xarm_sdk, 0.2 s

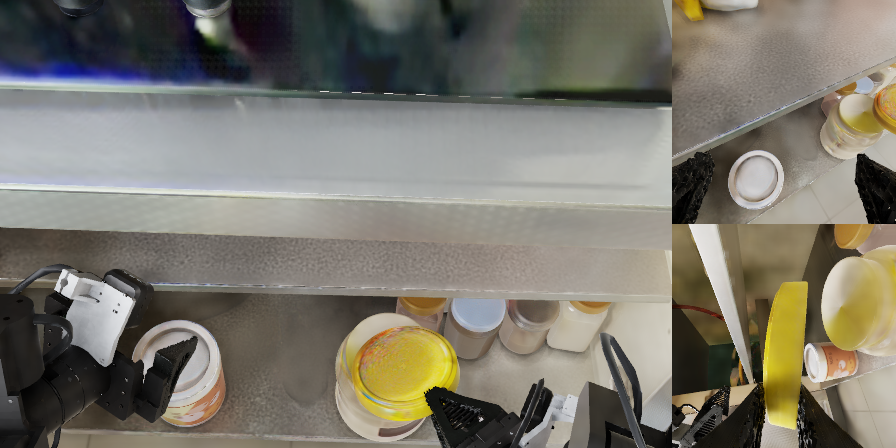R 333 -165 260, 76 61 -22, -18 -13 -97, 21. L 371 127 352, 73 -44 -52, -50 -86 2, 93. Camera 35 -69 1099, 52 2 -85, 3 -100 0
right.set_servo_cartesian([333.5, -164.7, 259.6, -102.9, 0.6, -51.1])
right.set_gripper_position(194)
left.set_servo_cartesian([371.0, 126.5, 352.4, 178.0, -58.7, -28.4])
left.set_gripper_position(845)

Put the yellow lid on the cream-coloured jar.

right.set_servo_cartesian([329.6, -156.3, 247.4, -98.6, 1.0, -41.6])
right.set_gripper_position(142)
left.set_servo_cartesian([371.0, 126.5, 352.5, 177.9, -58.7, -28.4])
left.set_gripper_position(849)
